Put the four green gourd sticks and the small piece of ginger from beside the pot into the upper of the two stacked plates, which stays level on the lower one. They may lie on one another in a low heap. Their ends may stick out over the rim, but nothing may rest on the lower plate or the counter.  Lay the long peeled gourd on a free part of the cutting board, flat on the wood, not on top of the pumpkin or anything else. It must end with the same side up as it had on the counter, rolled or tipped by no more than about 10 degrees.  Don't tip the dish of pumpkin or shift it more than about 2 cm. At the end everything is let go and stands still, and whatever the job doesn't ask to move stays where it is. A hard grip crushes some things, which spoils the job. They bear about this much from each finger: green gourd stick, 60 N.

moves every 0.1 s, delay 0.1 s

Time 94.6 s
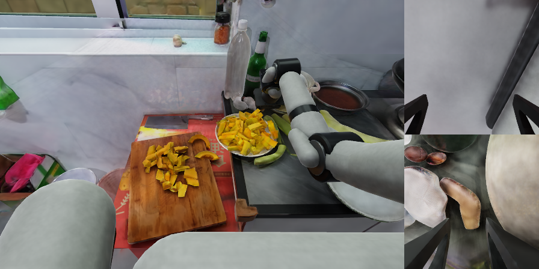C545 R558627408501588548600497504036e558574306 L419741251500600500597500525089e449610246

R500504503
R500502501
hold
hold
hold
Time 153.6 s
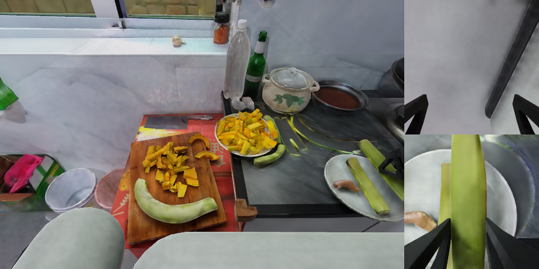C545 R618610322500592540600499502034e610509241 L419730251500600500597500525089e434601227

R504501493
R501504495
R500507498
R499508500
R499509498
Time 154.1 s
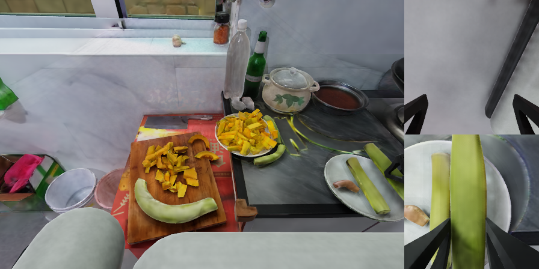C545 R619612320500591541600499501034e610509239 L419730251500600500597500525089e434601227

R499510498500500500490
R499507499
R499504500
hold
hold
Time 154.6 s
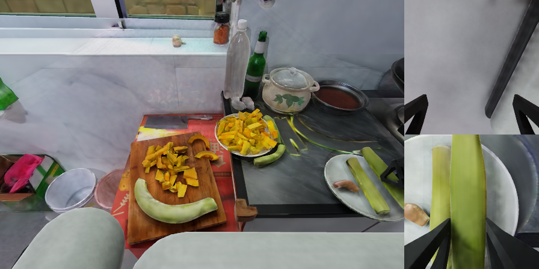C545 R618614320499591541600500501034e611510241 L419730251500600500597500525089e434601227

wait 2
R502506500
R503510500501501500490
R503513499
R503513498
R502507499
R501503499
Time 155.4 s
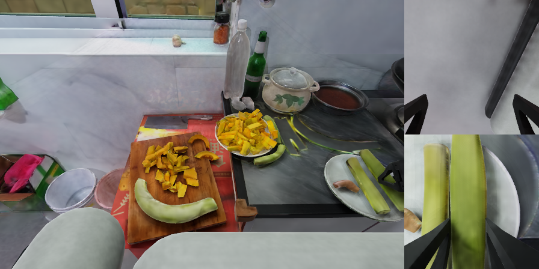C545 R619618320500591542600500501034e611511243 L419730251500600500597500525089e434601227

R500502499500500500514
R500501500500500500512
R500501500500500500509
hold
hold
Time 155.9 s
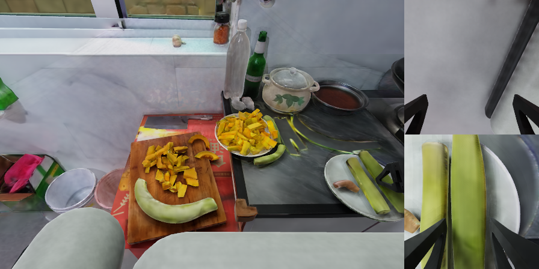C545 R619618320500591542600500501044e611511243 L419730251500600500597500525089e434601227

hold
R500491499
R500482499
R492477506500500500495
R481478512501500501495
R470485520501499501500
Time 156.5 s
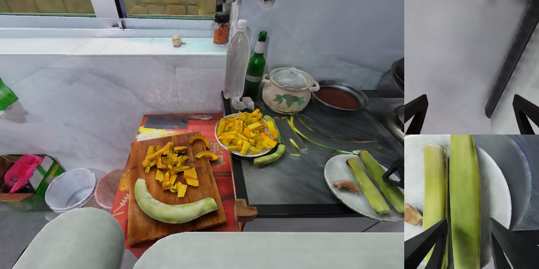C545 R618612321500591541600500499039e611510242 L419730251500600500597500525089e434601227

R466492522500499501500
R464497521499498502500
R475499513
R477500512499498501500
R472500515498499501500
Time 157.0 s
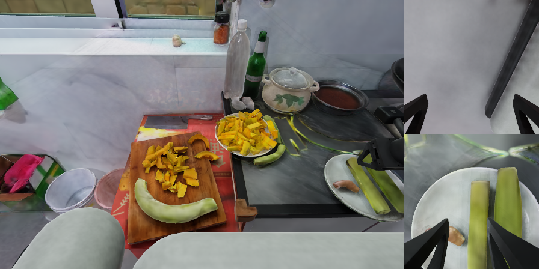C545 R606610329498591540600502500039e610510249 L419730251500600500597500525089e434601227

R463499520498498502500
R472499515
R474501512498498501500
R471500515
R464499521499497502500
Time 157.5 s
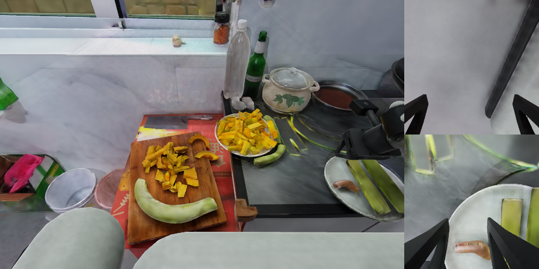C545 R591609337496593538600504502039e609511258 L419730251500600500597500524089e434601227

R474499515
R477501513e489497520
R475500515498500501500e482493525
R466497522
R473494519501497501500
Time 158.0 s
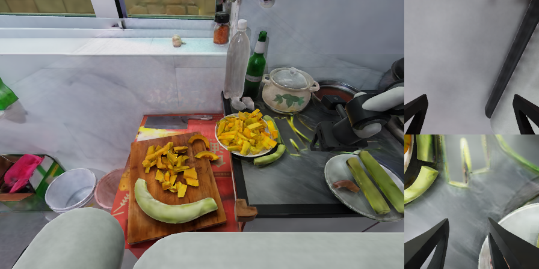C545 R577609346491593535600508505039e604511269 L419730251500600500597500525089e434601227

R479500513
R484505510499500501500
R482505511
R484503510499499500500
R489503507
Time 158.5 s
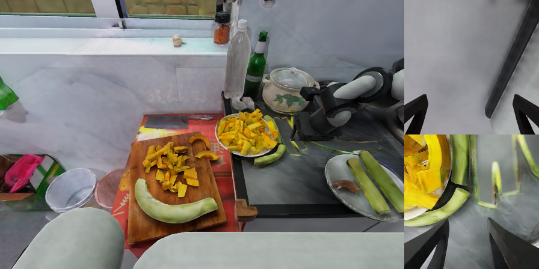C545 R567610351489593535599509507039e598511277 L419730251500600500597500525089e434601227

R493502505
R496505502
R499507502
R500508502
R500510501
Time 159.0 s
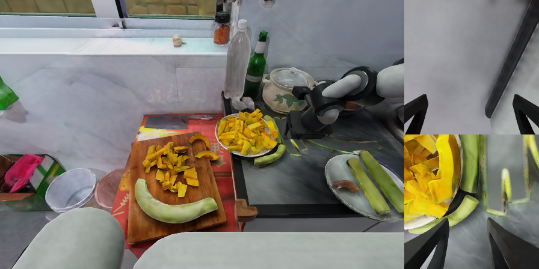C545 R565612353489593534599509507039e596511281 L419730251500600500597500525089e434601227

R500509501
R501507500e494499504
R501504500e495497502
R498499501
R497497504
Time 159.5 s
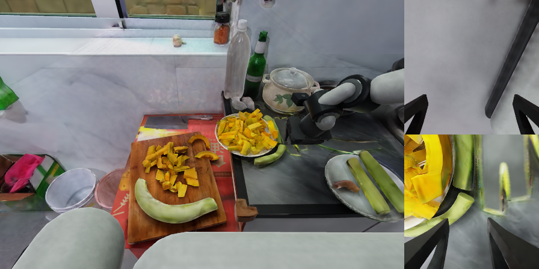C545 R566615352491594533600507507039e595512282 L419730251500600500597500525089e434601227

R497498503
R497498503
R497498502
R498499501
hold
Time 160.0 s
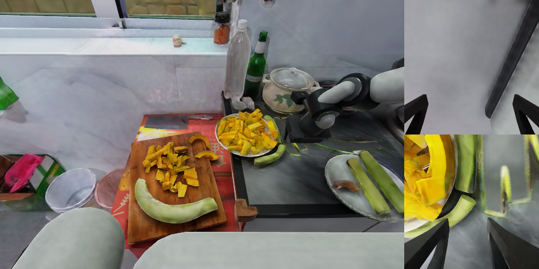C545 R566615353491594534599507507039e594512283 L419730251500600500597500525089e434601227

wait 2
R499505501500500501500
R498509502
R498512502
R498512500499500501500
R499510501
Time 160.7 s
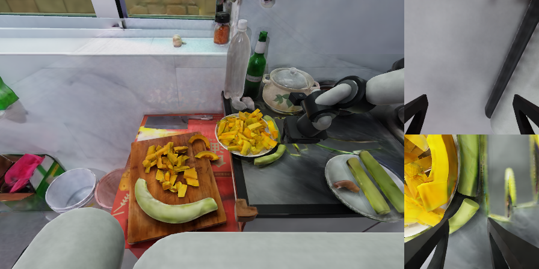C545 R564617354489593534599510507039e594514284 L419730251500600500597500525089e434601227

R501509502
R501509502
R500509501
R500506500
R500503500
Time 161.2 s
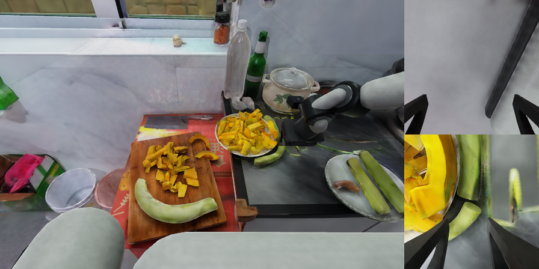C545 R564620355488593533599510506039e594515286 L419730251500600500597500525089e434601227

R501502500
R501502500
R501502500
R501502500
R502502499
R501502499
hold
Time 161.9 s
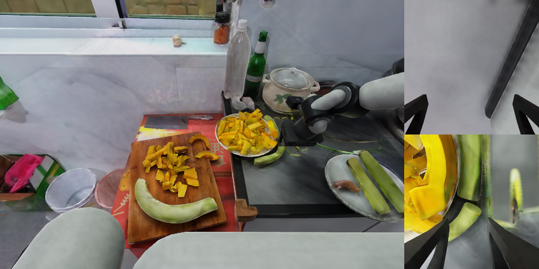C545 R564621355488594533599510507039e593516286 L419730251500600500597500525089e434601227

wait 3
R500505501
R499510501500500498500
R499509500
R498508500
R500508501
R500509500
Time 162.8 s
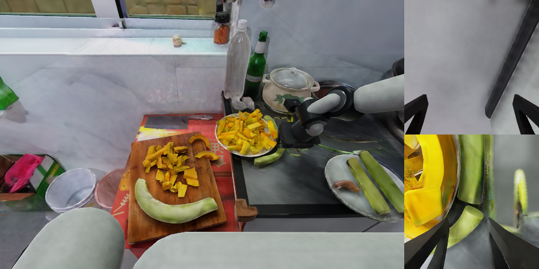C545 R563624355489594534599509507039e593518288 L419730251500600500597500525089e434601227

R501508500
R502507501
R503507501
R504507500
R503506499499500500495
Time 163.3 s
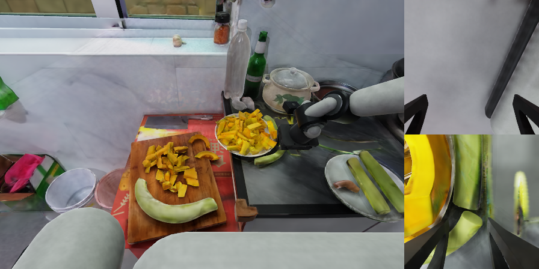C545 R564626356490593534599508507039e592519289 L419730251500600500597500525089e434601227

R501504499499500500495
R501503498499500499492
R501503498500500499492
R501502498500500500492
R501502498499500500492
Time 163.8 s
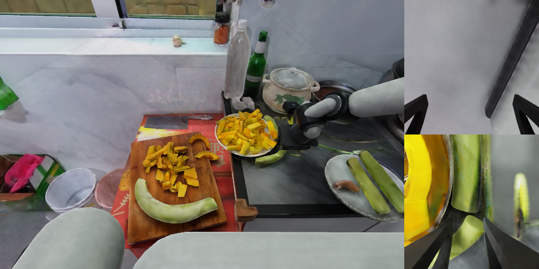C545 R564627357489593534599509507031e592520289 L419730251500600500597500525089e434601227

R501502498499500500495
R501502498500500500506
R501502498
R501502499
R501502499
R500502498
R500502499
R501502499
R501502499
R501502499
R501502499
R501502499
R501502499
hold
R500502499
R503502497499498500500
R505501495499496500500
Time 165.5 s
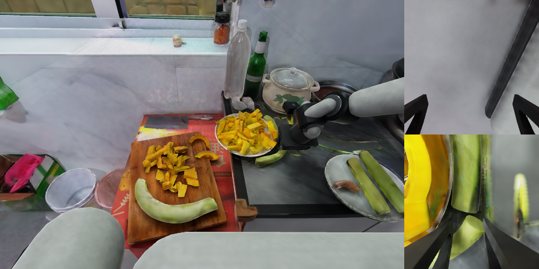C545 R564627357489593535599509508031e592520289 L419730251500600500597500525089e434601227

R506501494499495500500
R509501493499495499500
R508501494499494499500
R508501494499494499500
R505501495499491500500
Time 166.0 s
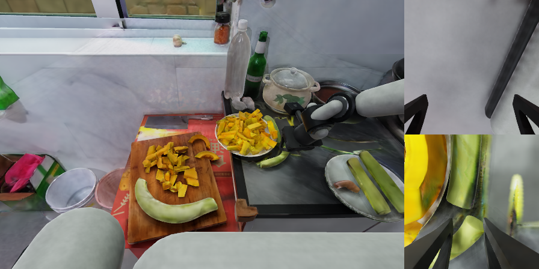C545 R566627356486593534598508518031e593518288 L419730251500600500597500525089e434601227

R504501496499487500500
R503501496498484500500
R502501496498482500500
R503501497499481499500
R503501497499481499500
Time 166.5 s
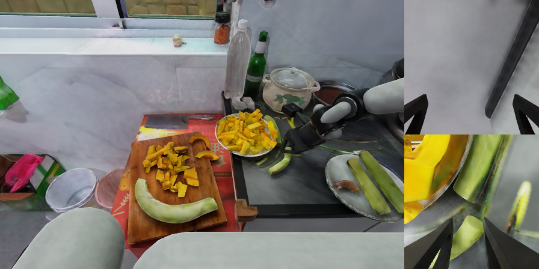C545 R567627354476593528588509546031e593516287 L419730251500600500597500525089e434601227

R502500498499481500500
R502500499499481500500
R502501499500481499500e503503499
R502501499500481499500e504504499
R501501498499482501500
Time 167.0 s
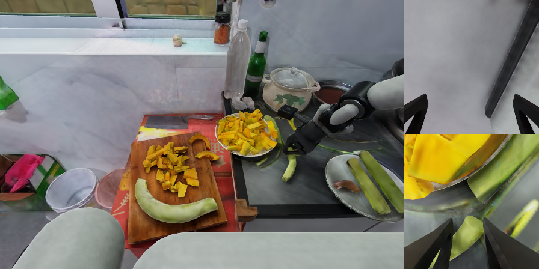C545 R567627353469593518566508574030e592516287 L419730251500600500597500525089e434601227

R500501498499481501500
R502501499499482500500
R502501500499484499500
R502500500500489499500
R501500500500492500500e504504499
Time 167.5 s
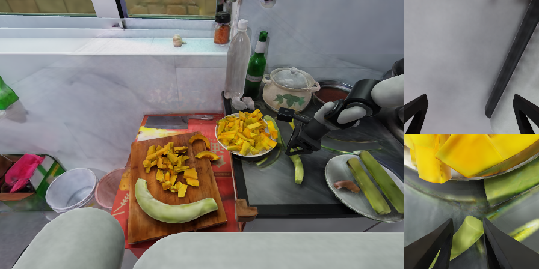C545 R567627353464593507543509590030e592516287 L419730251500600500597500525089e434601227

R501500500500496500500e505504499
hold
hold
hold
hold
hold
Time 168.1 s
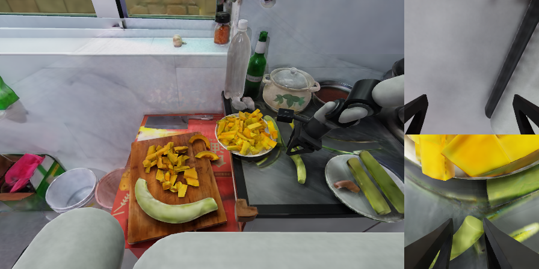C545 R568627353464593506539509592030e592517287 L419730251500600500597500525089e434601227

hold
hold
R500500501500501500514
R500500501500500500513
R499500501500500500509
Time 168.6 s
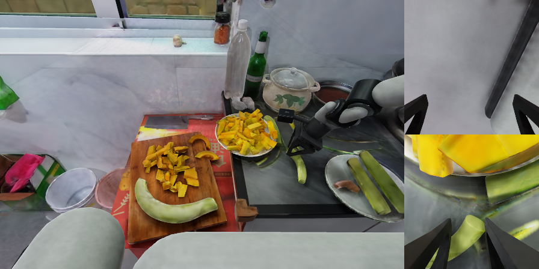C545 R569628352465594505540510591041e592517287 L419730251500600500597500525089e434601227

R497497503
R497497503
R499498503
R499489502
R499481501
